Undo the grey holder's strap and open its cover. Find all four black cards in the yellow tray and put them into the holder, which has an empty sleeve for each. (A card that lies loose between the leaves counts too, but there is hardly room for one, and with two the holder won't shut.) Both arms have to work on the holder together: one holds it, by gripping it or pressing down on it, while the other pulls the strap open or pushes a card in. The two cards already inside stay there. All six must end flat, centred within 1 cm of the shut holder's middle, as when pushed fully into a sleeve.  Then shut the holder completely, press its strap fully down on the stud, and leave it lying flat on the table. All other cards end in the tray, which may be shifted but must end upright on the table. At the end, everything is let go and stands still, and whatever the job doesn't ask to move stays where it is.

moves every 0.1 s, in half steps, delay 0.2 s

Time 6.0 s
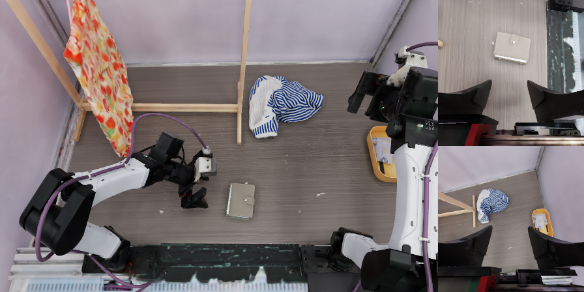C560 R593666375505551586598514485088 L490727340579561494500489401088

L514500503512522501500
L514504503510520501500
L514502503510520501500
L512502505510518503500
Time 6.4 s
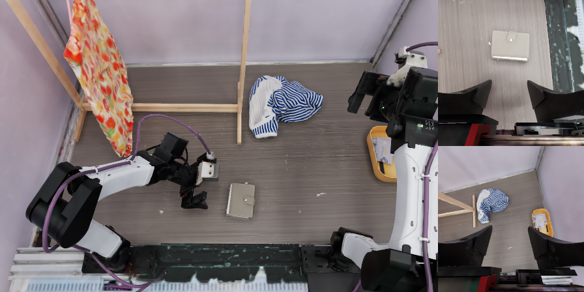C560 R593666375505551586598514485088 L491730340577563490491495401088

L511500507508516503500
L509494507506512501500
L508490505504508498500
L508488505502506498500
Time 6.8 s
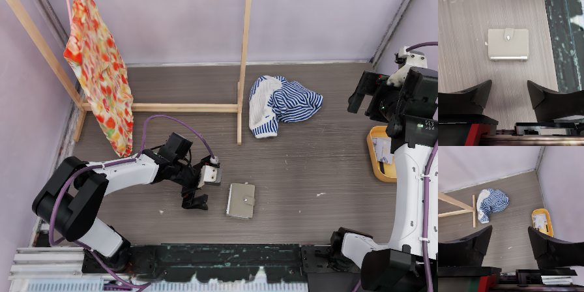C560 R593666375505551586598514485088 L491732340574566487484498401088

L508486503
L508486503
L508486503
L508488503
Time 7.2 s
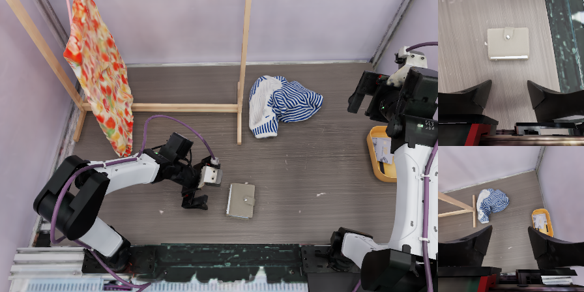C560 R593666375505551586598514485088 L491732340574566487483499401088

L506492501
L502498496
L500500496
L502500496
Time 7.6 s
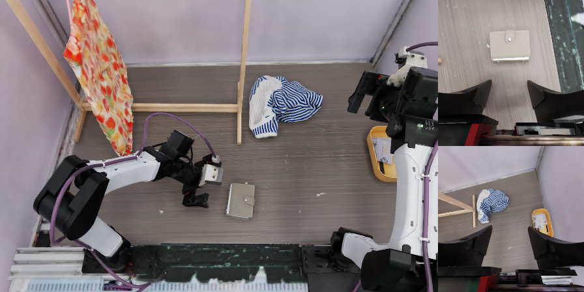C560 R593666375505551586598514485088 L492731341574566487482500402088

hold
L502498498
L502496498
L502496498
hold
